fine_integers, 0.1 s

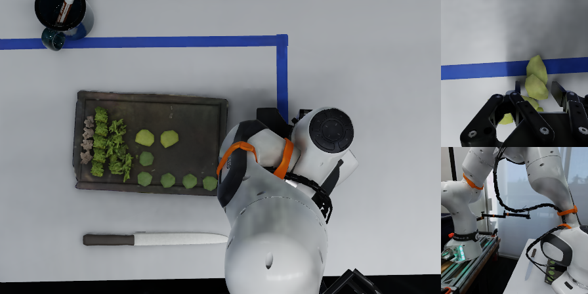R 498 -210 11, 0 0 -100, 98 -20 0, 54. Camera 450 -32 1117, 7 -1 -100, -15 -99 0
49793,-21037,1092,24311,19869,-59,5366

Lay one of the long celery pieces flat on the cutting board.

49809,-21035,515,24315,19865,-74,1381
